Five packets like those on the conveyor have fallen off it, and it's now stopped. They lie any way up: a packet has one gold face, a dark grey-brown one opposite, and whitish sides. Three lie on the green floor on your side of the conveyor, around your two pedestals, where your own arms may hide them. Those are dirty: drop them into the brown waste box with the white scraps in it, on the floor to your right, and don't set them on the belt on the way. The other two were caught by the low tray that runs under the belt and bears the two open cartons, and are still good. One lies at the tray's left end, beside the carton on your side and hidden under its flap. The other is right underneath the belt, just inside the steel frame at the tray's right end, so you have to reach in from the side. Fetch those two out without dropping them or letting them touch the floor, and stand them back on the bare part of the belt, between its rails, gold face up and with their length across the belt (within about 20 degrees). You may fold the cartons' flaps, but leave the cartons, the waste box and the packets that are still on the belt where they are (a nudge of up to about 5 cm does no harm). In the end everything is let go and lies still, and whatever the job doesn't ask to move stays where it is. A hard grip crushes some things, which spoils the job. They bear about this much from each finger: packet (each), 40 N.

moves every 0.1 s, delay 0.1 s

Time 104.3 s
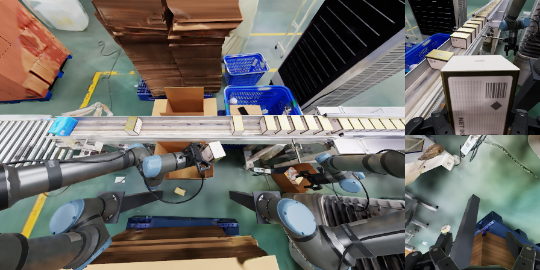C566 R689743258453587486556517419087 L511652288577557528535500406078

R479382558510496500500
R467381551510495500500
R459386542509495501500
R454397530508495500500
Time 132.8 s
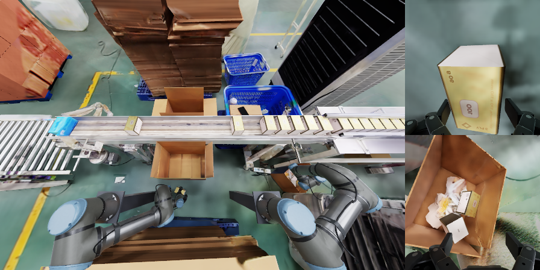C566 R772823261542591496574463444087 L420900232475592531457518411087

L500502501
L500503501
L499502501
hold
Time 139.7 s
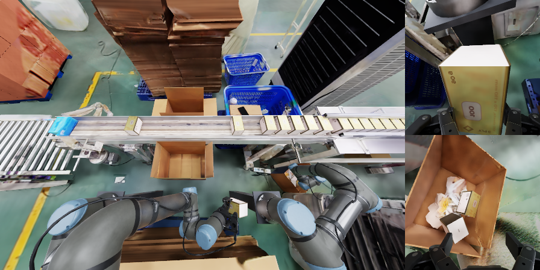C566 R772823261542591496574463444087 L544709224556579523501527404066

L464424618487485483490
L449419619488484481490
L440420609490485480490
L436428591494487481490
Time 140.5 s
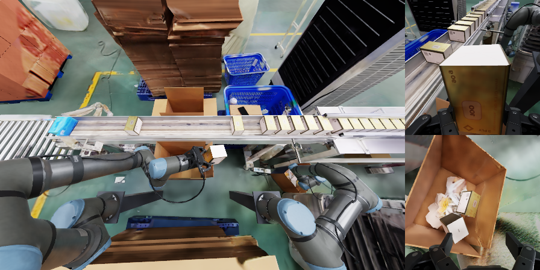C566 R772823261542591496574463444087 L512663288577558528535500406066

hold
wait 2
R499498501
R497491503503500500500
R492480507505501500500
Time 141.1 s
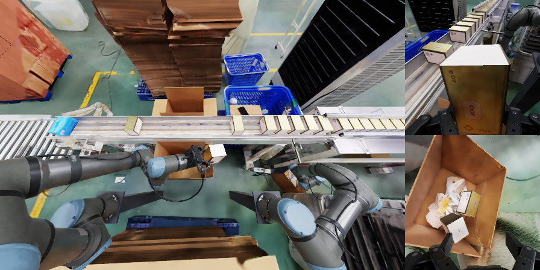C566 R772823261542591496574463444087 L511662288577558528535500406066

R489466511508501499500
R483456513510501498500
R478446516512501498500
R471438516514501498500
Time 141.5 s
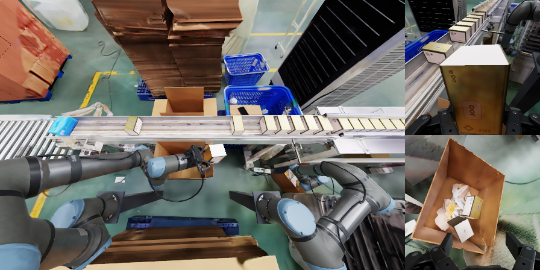C566 R766811264543590505573469440087 L511662288577558528535500406066

R466429516515501498500
R459423513516500498500
R454418512516500499500
R449415509516500500500
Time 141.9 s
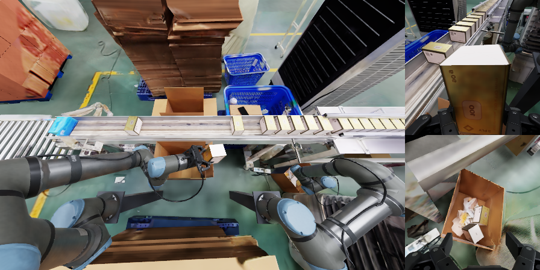C566 R753786269544587521572479434087 L511662288577558528535500406066

R446414507515500500500
R444415504515499500500
R445419502514499500500
R447426500513499500500
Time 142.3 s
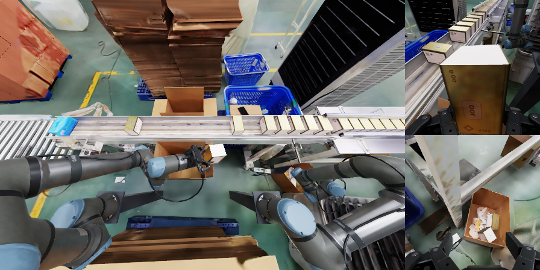C566 R733756271544582538573492432087 L511662288577558528535500406066

R452434498511499500500
R459445497509499500500
R469458497507499500500
R481474498504499500500
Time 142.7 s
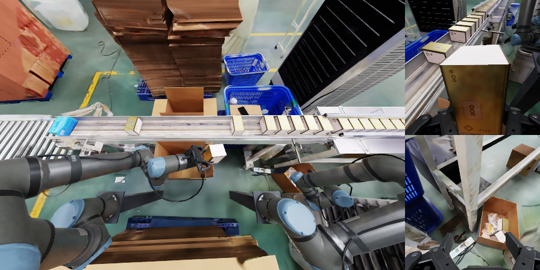C566 R716733270543576549574502432087 L511662288577558528535500406066

R492488500
R499496501
hold
hold
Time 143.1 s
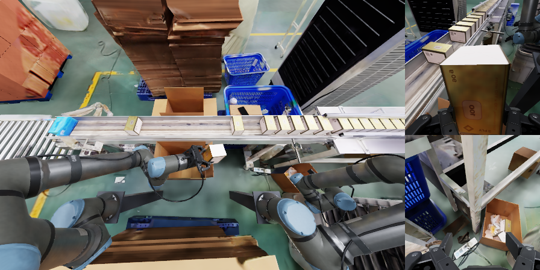C566 R712729270542575551574504433087 L511662288577558528535500406066

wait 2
R502496503
R503489511
R505478523
R505466536
R502454546500500501500
R497443554500499502500
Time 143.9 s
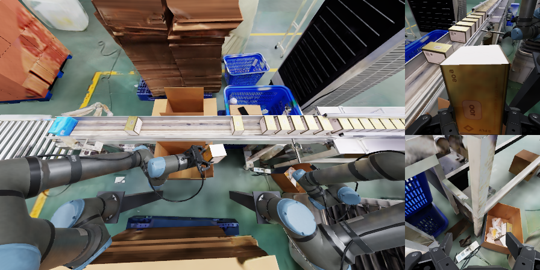C566 R714722277542575551574503433087 L511662288577558528535500406066

R490434559
R482427561
R473422559501499501500
R465419553
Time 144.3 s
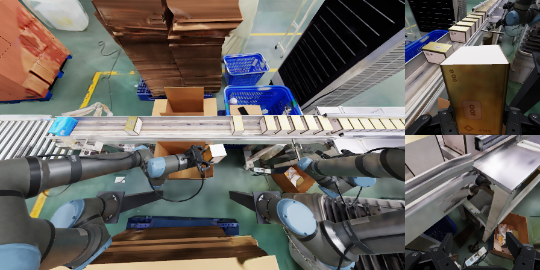C566 R709696300541576551575505434087 L511662288577558528535500406066

R457419546502499501500
R452422538503499500500
R449427528503499500500
R450433519503499500500
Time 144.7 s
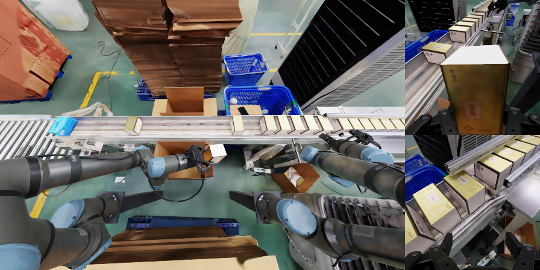C566 R694667317539575554576507435087 L511662288577558528535500406066

R453441510
R459451504503499501500
R466462500
R475473498
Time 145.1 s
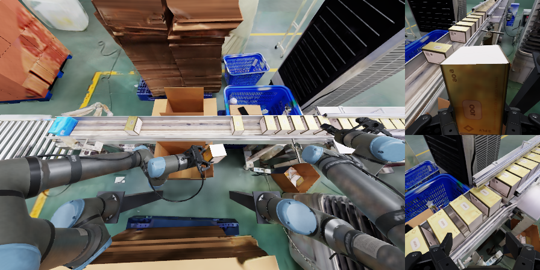C566 R677647320538573557576510436087 L511662288577558528535500406065

R485484498
R494493498
R499498500
hold
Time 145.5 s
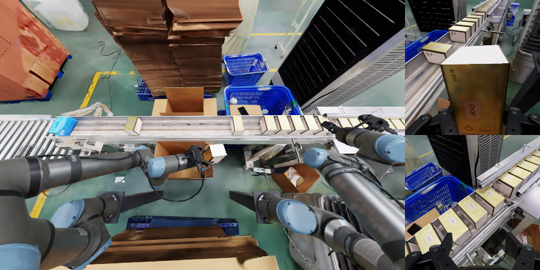C566 R672641320538573557576510436087 L511662288577558528535500406065

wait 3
R495501503500499500500
R481502513499495502500
R459504527498491505500
R435505538495486509500
R413506544493482511500
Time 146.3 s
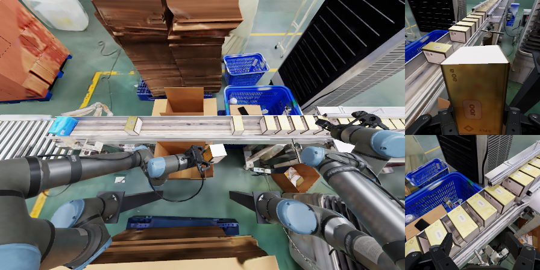C566 R663642326531575558580512442087 L511662288577558528535500406065

R393505542490478512500
R375505535488476513500
R361503522485475513500
R353502506483474512500
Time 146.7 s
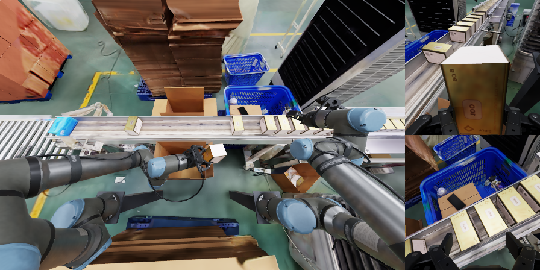C566 R623644340503585552591519463087 L511662288577558528535500406065

R350499488481474511500
R354496469480474509500
R363493451479475506500
R377491438480477503500
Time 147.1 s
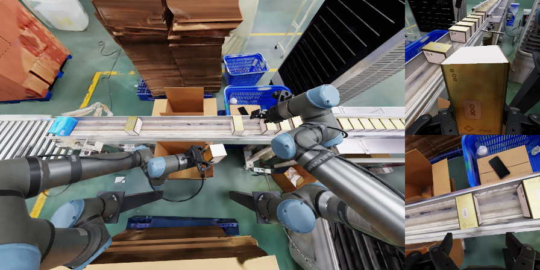C566 R576643336480593531596525486087 L511662288577558528535500406065

R393489430480479501500
R410488427482481500500
R429487430484484498500
R447489438487487498500
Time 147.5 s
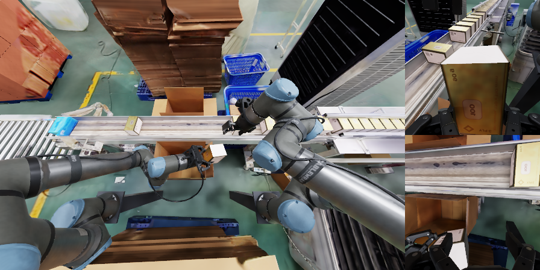C566 R533639309474596497596527508087 L511662288577558528535500406065

R463491452491490497500
R478495469494494498500
R491497487498497499500
R498499497
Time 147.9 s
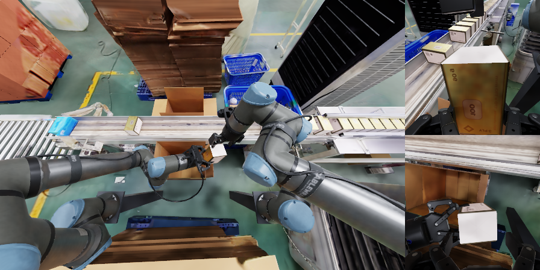C566 R520636293478596484595525516087 L511662288577558528535500406065

hold
hold
hold
R499506499
R498512498500499502500
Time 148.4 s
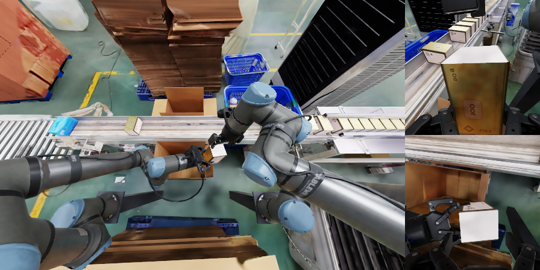C566 R520636292477596484595525517087 L511662288577558528535500406065

R498517498501498502500
R498516498501498502500
R498514499501498501500
R498513498
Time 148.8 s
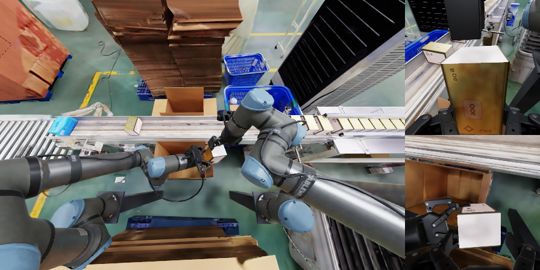C566 R519641292475596485594527519087 L511662288577558528535500406065

R498512498500498502500
R499510498
R498508499
R498508499
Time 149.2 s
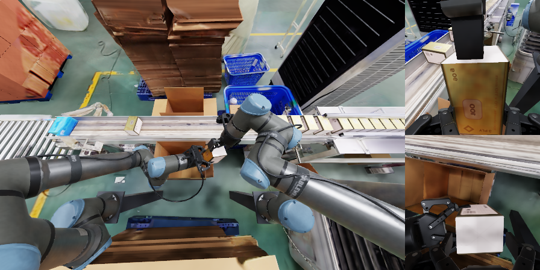C566 R518644291474595484593529520087 L511662288577558528535500406065

R498509499
R499508499
R499507499
R499507499
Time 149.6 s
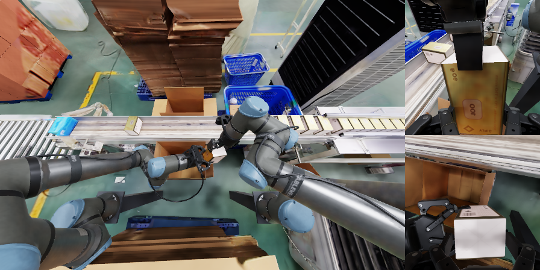C566 R518647291474595484593529520087 L511662288577558528535500406065

R498507499
R499506499
R499505499
R499504499
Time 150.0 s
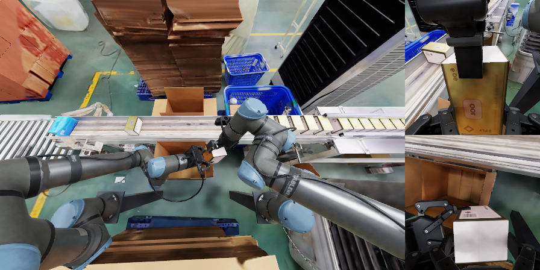C566 R517649291474595484593529520087 L511662288577558528535500406065

R499504500
R499504500
R500505500
R500504499
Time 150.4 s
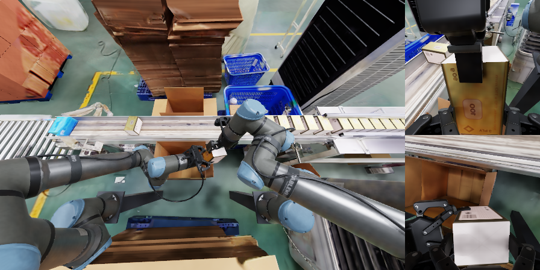C566 R517650291474595484593529520087 L511662288577558528535500406065

R500504499
R499504499
R499504500
R499504499
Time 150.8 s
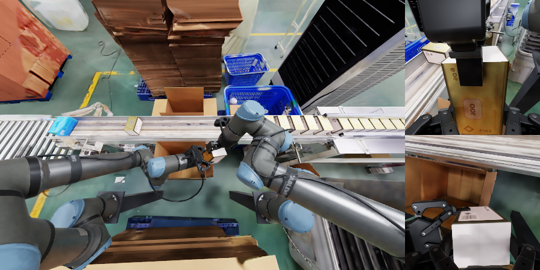C566 R516651290474595484593529520087 L511662288577558528535500406065

R500504499
R500504499
R500504500
R500503500
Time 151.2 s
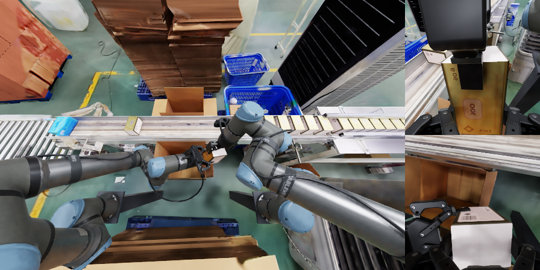C566 R516652290474595484593529520087 L511662288577558528535500406065

hold
hold
hold
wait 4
R500500500500500500460
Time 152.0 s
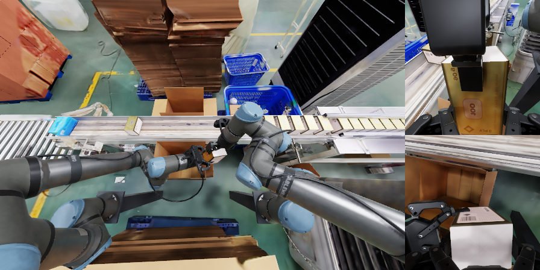C566 R516652290474595484593529520087 L511662288577558528535500406065

R500500500500500500460
R500500500500500500460
R499499499500500500460
R499499499500500500460
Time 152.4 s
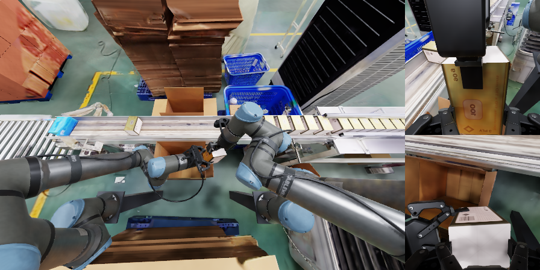C566 R516653290474595484594529520077 L511663288576558528535500406064

R499499499500500500460
hold
hold
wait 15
L501498499501500499524
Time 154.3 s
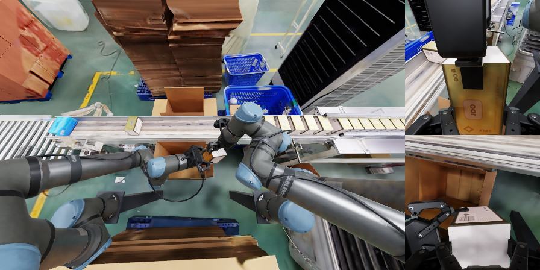C566 R516653290474595485594529520077 L511663288576558528535500406064

L501498499501500499524
L501498500500500499524
L500501500499500500518
L500501501500500500505
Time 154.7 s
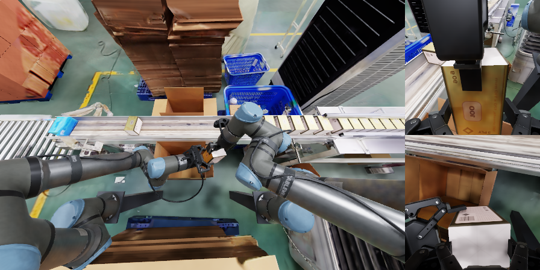C566 R516653290474595484594529520077 L511662288577557528535500406085

hold
hold
hold
hold
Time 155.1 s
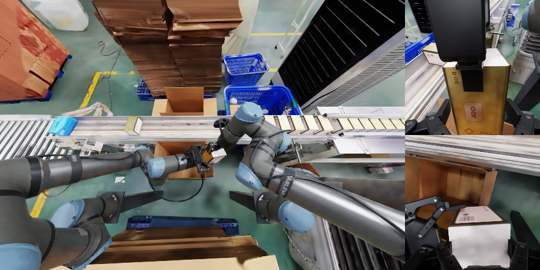C566 R516652290474595484594529520077 L511662288577557529535500406087

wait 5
L495497498
L490493496
L487489495
L487487496
L487487497
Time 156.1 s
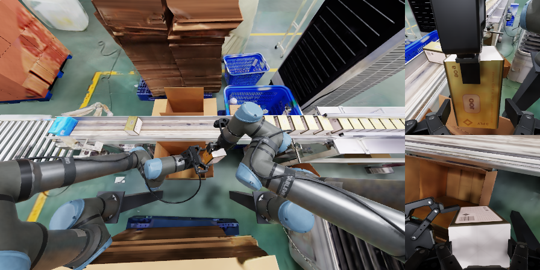C566 R516652290474595484594529520077 L508661286577558528535500406087

L487487497
L490489498
L490490498
L489489498
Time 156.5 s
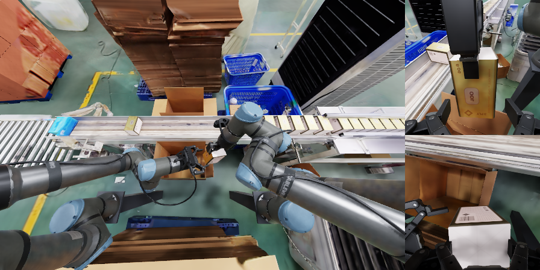C566 R516652290474595484594529520077 L504658285577558528535500406087

L487488497
L487487496
L487488496
L487487496
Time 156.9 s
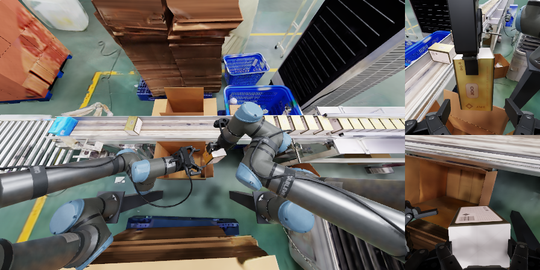C566 R516652290474595484594529520077 L500655283577558528535500406087

L490490498
L495493499
L499497501
L500498501
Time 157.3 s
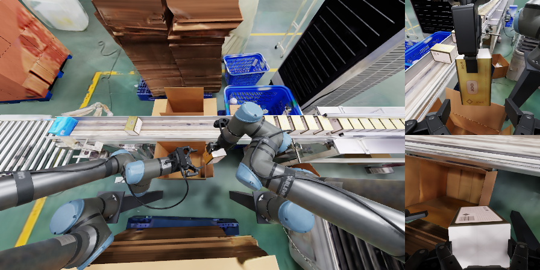C566 R516652290474595484594529520077 L497652282577558528535500406087

L500498501
L500498501
L500498501
L500498501
L500498501
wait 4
R503502502
R511505508500502499490
R525510516500504498490
R539517524500506497490
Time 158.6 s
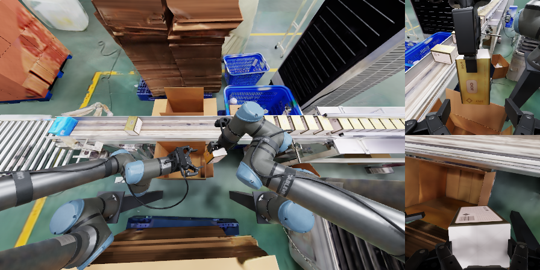C566 R517653291474595485594529520077 L497652283577557529535500406087

R554522529499507497490
R566526530499509496490
R578529529498510496490
R588532523497511495490
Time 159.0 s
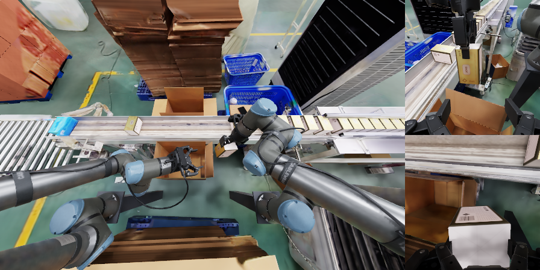C566 R538660302476596487596525510077 L497652283577557528535500406087

R596533516496512496490
R601534506496513496490
R604534495495513496490
R603534483494513497490
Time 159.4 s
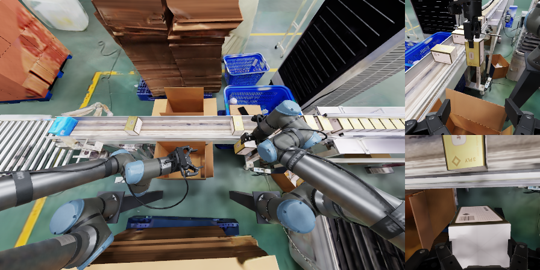C566 R572672307479597486598520494077 L497652283577557528535500406087

R600533470493514498490
R593532459494514500490
R584530450494514501490
R573527443494513502490
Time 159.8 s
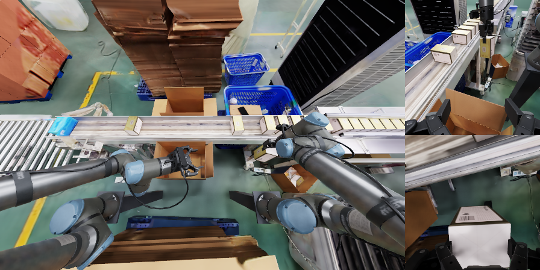C566 R608683297478596482595517476077 L497652283577557528535500406087

R562525440494512502490
R551522438494511503490
R540520440495511504490
R530516443496510504490
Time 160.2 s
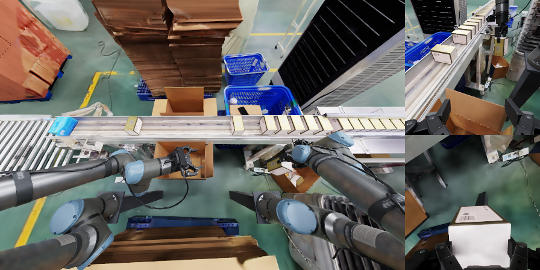C566 R630691276472594480590518460077 L497652283577557528535500406087

R521514450497509504490
R514511459498507503490
R508508469498505503490
R504505480499503501490
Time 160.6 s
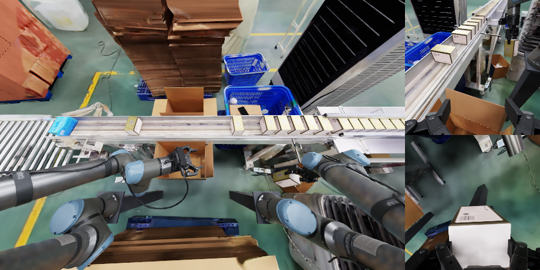C566 R637696259466592480584521450077 L497652283577557528535500406087

R501503490
R500502497
hold
hold
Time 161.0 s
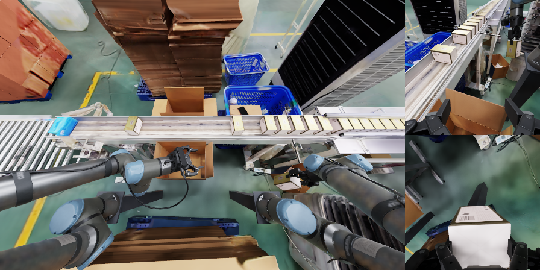C566 R638697256465591480583521449077 L497652283577557528535500406087

hold
R504502500
R514507501499501500490
R529516502499503500490
R544527501499505499490
R555537496499506499490
